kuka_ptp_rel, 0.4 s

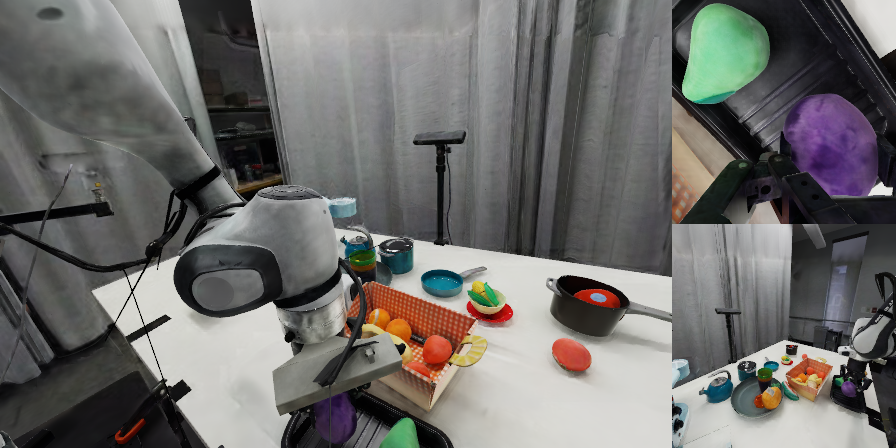R joints -13 10 -16 -152 11 162 -96, 359 -218 73, 0 1 -100, -84 55 0, 58. Camera 174 -465 474, 68 66 -32, 65 -74 -14

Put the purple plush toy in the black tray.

PTP_REL {A1 -1.25, A2 2.79, A3 1.86, A4 0.62, A5 2.66, A6 2.12, A7 -2.00}
GRIP(18.2)
